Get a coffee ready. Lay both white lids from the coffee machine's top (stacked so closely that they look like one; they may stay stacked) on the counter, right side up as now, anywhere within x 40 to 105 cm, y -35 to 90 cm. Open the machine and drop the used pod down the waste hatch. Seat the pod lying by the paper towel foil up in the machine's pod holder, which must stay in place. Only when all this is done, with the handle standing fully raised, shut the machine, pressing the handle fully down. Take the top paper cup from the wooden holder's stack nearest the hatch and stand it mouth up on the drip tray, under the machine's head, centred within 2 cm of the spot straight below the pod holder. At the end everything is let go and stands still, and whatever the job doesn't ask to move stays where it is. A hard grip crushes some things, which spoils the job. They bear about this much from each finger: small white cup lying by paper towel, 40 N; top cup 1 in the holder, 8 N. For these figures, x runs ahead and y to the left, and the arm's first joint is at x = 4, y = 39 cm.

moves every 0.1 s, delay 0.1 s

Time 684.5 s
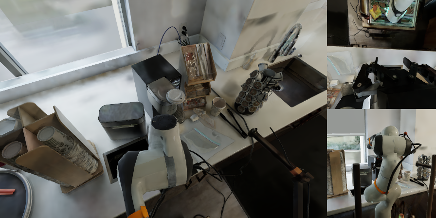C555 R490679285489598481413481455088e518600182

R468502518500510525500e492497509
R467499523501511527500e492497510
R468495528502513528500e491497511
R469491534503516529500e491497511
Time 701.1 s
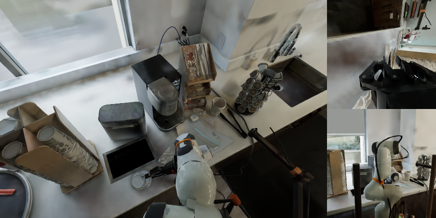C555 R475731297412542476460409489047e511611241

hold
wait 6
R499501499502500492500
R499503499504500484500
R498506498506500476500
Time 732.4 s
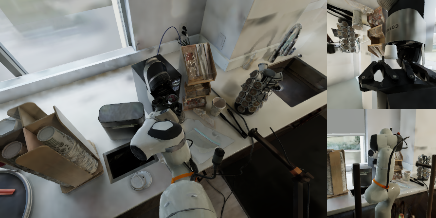C555 R506652376537525589408500539050e509600213

R484501542503500498490
R488501529
R491499518
R493497511
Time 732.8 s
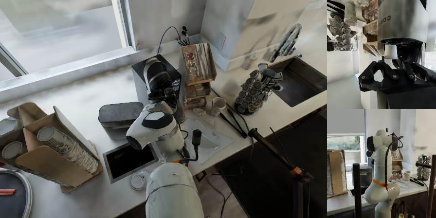C555 R504653384538523589408501539050e504601220

R494497508
R495499506
R495501504
R497502502
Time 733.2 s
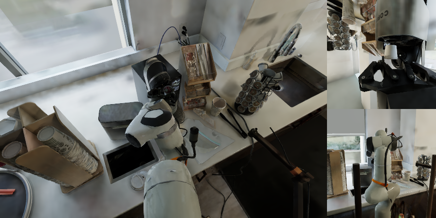C555 R503652385538522590408500539050e503602222

R498502501
R500501499
R500500499
hold
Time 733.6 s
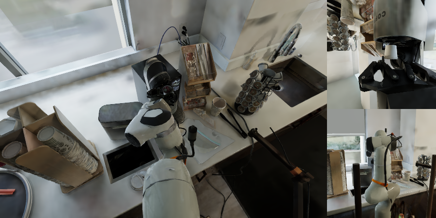C555 R502652385537523590408500538050e503602223

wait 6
R501506498
R501513498
R501518498
R501522498
R501522499
R502521499
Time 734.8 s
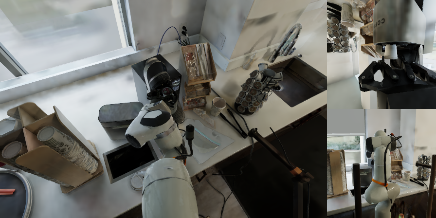C555 R502657385537524590408499538050e502602223

R502519499
R503517499
R503514499
R504513499
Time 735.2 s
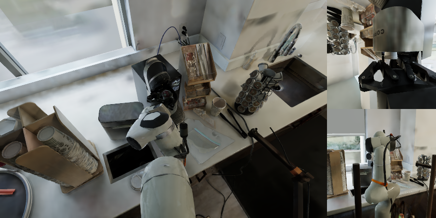C555 R501662385537524590408499538050e501603225

R504512499
R504512499
R504510499
R504507499
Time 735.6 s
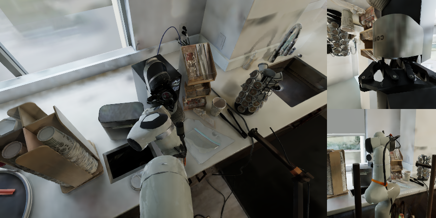C555 R501665385536525590407499538050e500603226

R504504499
R505502499
R505501499
R505501499
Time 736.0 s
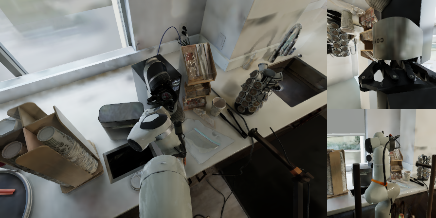C555 R501665385536524590407499538050e500603226

R503501499
R503501499
R503501499
R502501499
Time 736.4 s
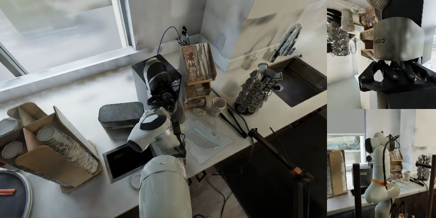C555 R502665385537523590408500538050e500603226

R502501499
R502501499
R502501499
R502501499
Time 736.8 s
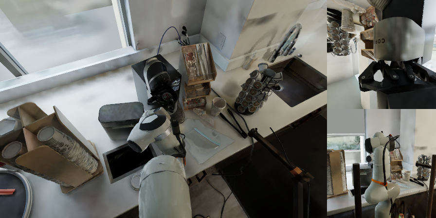C555 R502665385537523590408500538050e500603226

R502501499
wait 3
R501501499500500500514
R501501499500500500512
R501501499500500500512
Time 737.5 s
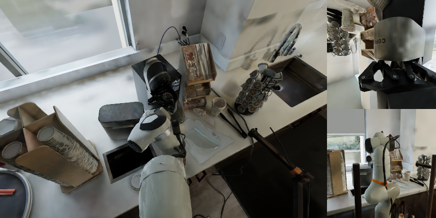C555 R504666385538522590408500539060e500603226

R497500499
R493500499
R493500499
R493500499
R493500499
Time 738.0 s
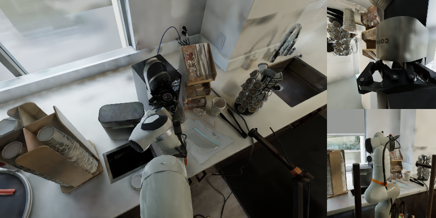C555 R504666385538522590408500539062e500603226

R494500499
R496500499
R498500500
R499490499
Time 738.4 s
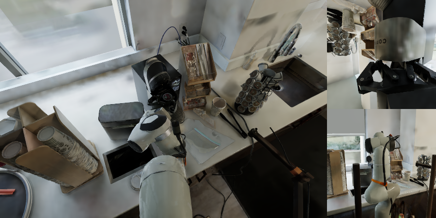C555 R503666385538522590408500539062e500603226

R498481499
R489472490498502501500
R481465482497505501500
R468459471494508500493
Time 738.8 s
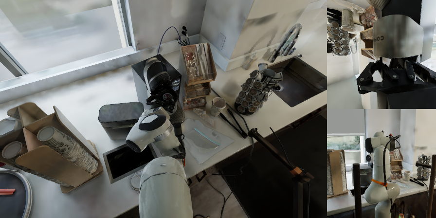C555 R498660383539524589409498540061e501602222

R459458462493510499493
R452460471487506492495
R449464484483502486500
R455470507479496479472
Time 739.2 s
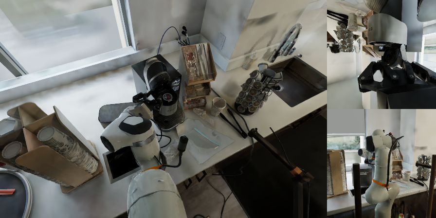C555 R481650374544532584410509544053e501601218

R460474528478492475472
R463478543478489472461
R463481552478488471472
R460482556478487470470
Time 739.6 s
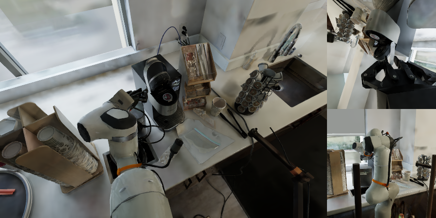C555 R471645379543538582412536529019e496602221

R457482557478487470480
R456481558478486470491
R457481558478486471500
R474487563480487474500
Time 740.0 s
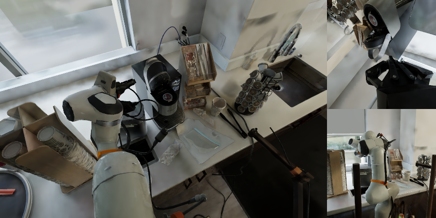C555 R459641390543544579424565505000e486609233

R491494567482489476500
R519505566488492484500
R540513562494496490500
R545514552497498495500
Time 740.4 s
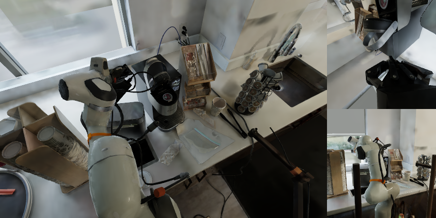C555 R463643405546548575439578488000e481620247

R539510543500497498500
R521502530501497500500
R507497520501497500500
R497494514501497500500
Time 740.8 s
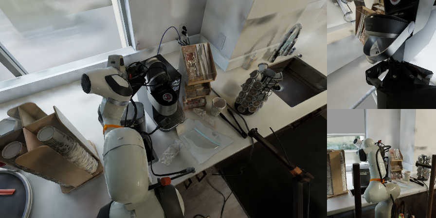C555 R472646412547547574440579488000e483623252

R494493512501497500500
R495494511500497500500
R495495511500497500500
R497495510
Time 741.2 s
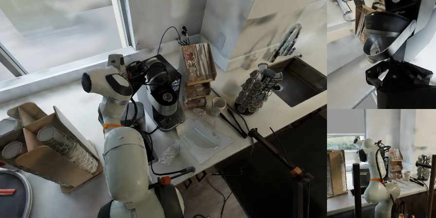C555 R470646412546548575440579487000e483624253

R499495508
R501496506
R502497503
R502499501
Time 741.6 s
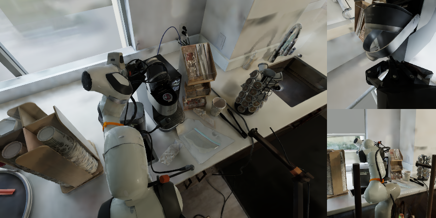C555 R470645415545547576440579487000e482626254

hold
hold
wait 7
R504498493496496495500
R508495488493492489500
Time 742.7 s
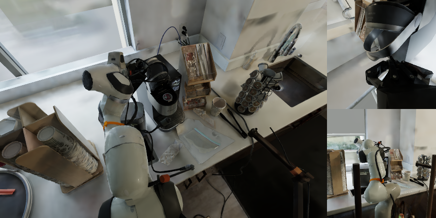C555 R470645415545547576441579486000e483626254

R514490482493492488500
R520484476495494489500
R524480470502500497500
R525479466508505506500
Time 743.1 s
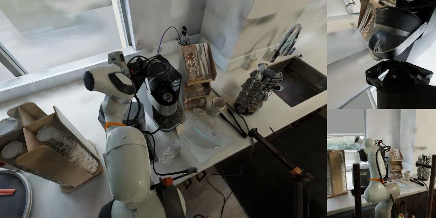C555 R474641412544546577450584479000e484622251

R526482461512509512500
R533485457514512516500
R537489455515514518500
R540493454515514519500
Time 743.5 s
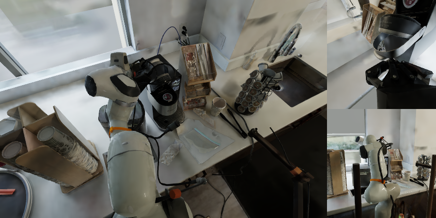C555 R478635405544540580436576497000e489613241

R541498455515514519500
R540503456515513520500
R539508457516513520500
R537512458516512520500
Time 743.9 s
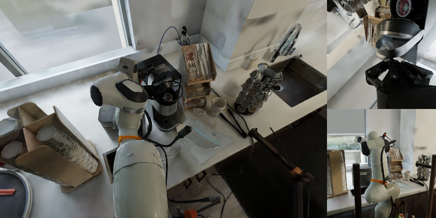C555 R486633397546536581424564514000e493607233

R535516459515511521500
R532518460515511522500
R530520461515510522500
R528521462516510522500
